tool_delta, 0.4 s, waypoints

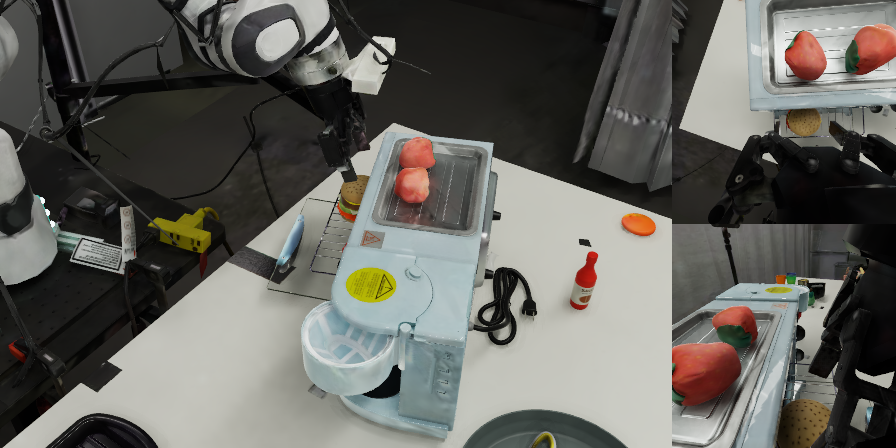R 32 676 981, 33 94 -6, -26 3 -96, 84. Camera 860, 0 63 78, 100 1 0

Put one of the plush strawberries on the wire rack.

R552535420484506530501
